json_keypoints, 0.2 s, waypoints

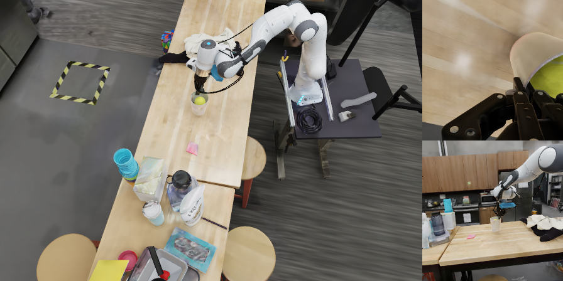R 652 150 148, 18 10 -98, -21 98 6, 5. Camera 629 1153 1527, -3 -45 -89, -100 3 2
{"arm": {"points": [631.3, 137.7, 265.0, 655.1, 137.5, 146.7, 649.9, 162.2, 148.3]}}

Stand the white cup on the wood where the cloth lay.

{"arm": {"points": [649.5, 111.7, 259.1, 669.9, 117.6, 140.5, 665.3, 137.3, 142.5]}}
